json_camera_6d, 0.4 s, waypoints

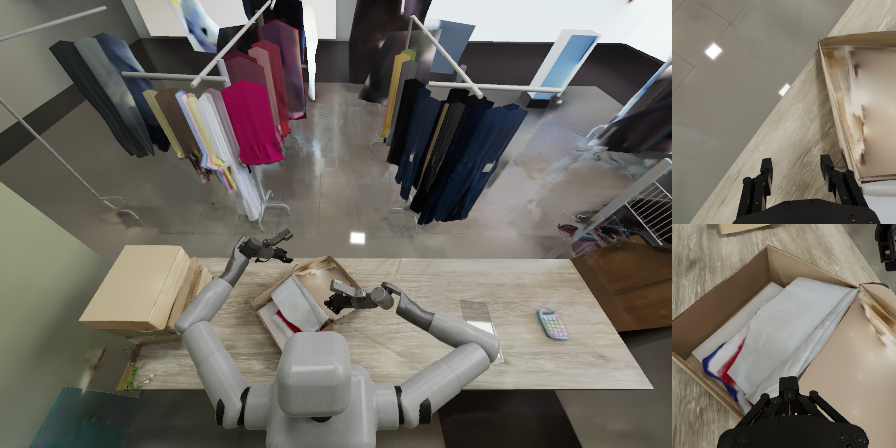R -41 326 1040, -81 23 53, 19 -77 62, 0. L -235 158 1239, 44 23 87, 64 60 -48, 49. Camera 1214, 1 -63 -78
{"right": {"position": [-0.041, 0.326, 1.040], "rotation": [-0.551, -0.601, -0.579, 0.188, -0.766, 0.615], "gripper": 0.000}, "left": {"position": [-0.235, 0.158, 1.239], "rotation": [0.632, -0.766, -0.114, 0.641, 0.600, -0.479], "gripper": 0.049}}

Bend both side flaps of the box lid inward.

{"right": {"position": [0.050, 0.362, 1.057], "rotation": [-0.522, -0.670, -0.528, 0.342, -0.731, 0.590], "gripper": 0.000}, "left": {"position": [-0.183, 0.175, 1.230], "rotation": [0.632, -0.766, -0.116, 0.640, 0.601, -0.478], "gripper": 0.050}}
